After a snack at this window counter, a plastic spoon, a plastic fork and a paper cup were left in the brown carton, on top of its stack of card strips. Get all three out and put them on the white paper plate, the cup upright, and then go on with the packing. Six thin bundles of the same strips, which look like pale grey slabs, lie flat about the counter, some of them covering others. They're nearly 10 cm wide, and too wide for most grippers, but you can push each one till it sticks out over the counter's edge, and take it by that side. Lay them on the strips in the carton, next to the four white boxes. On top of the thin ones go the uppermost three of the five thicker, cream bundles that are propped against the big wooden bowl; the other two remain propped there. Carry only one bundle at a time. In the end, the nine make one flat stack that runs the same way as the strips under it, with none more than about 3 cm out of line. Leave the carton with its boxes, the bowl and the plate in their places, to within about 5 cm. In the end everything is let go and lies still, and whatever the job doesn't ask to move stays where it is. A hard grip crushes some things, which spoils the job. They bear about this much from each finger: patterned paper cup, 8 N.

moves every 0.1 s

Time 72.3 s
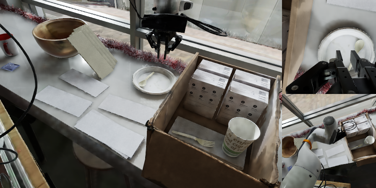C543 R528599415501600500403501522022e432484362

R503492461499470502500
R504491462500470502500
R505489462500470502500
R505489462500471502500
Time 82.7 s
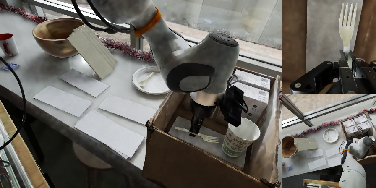C543 R553631351502600499459500409010e455500335

R489430501
R485431501500501503490
R483431502501501504490
R483425506501503504490
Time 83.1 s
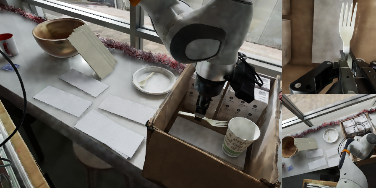C543 R553612352502600498459499409010e448490334

R483418510501505503490
R480427522501512503490
R478440532502519503490
R477465541502524503490
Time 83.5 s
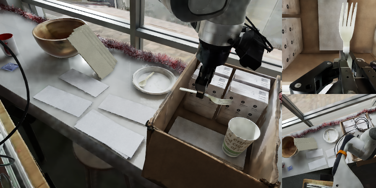C543 R550592357502600499448500415010e440482335

R477485544501526503490
R478498544501527503490
R479503542501528503490
R482502540501528502490
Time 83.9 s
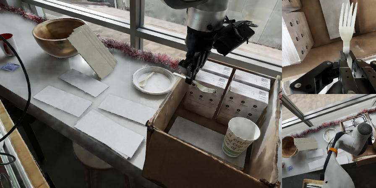C543 R544592371500600499427499432010e438481340

R485501540501528501490
R488501540501528500490
R490502541501529500490
R491504542501529500490
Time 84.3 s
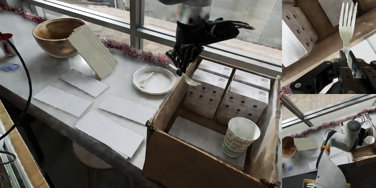C543 R539594383500600498411499455010e437481344

R492505542501529500490
R493506543501528500490
R494506543502528500490
R495505544502528500490
